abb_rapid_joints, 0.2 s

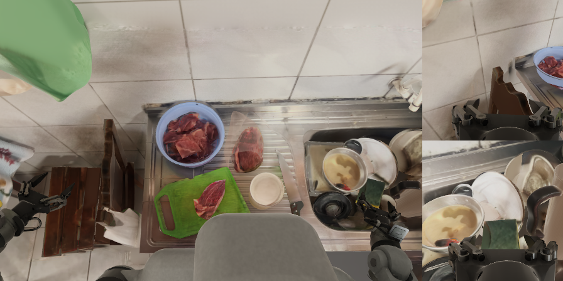R joints 26 -48 -100 128 76 -4 19, 262 -546 46, 70 -30 -65, -38 -92 1, 89. L joints 135 -49 -113 -123 -52 34 48, 295 455 233, 75 -30 -59, -37 -93 0, 89. Camera 61 17 1166, 35 0 -94, -1 -100 0
T_ROB_R: MoveAbsJ [26.2,-47.8,-100.3,128.3,75.7,-4.3,19.1], vmax, fine, tool0;
T_ROB_R: g_MoveTo 88.8;
T_ROB_L: MoveAbsJ [135.0,-48.7,-112.5,-122.6,-52.3,34.3,47.9], vmax, fine, tool0;
T_ROB_L: g_MoveTo 89.4;

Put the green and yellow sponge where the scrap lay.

T_ROB_R: MoveAbsJ [26.6,-50.5,-102.1,129.3,74.2,-3.4,18.6], vmax, fine, tool0;
T_ROB_R: g_MoveTo 89.3;
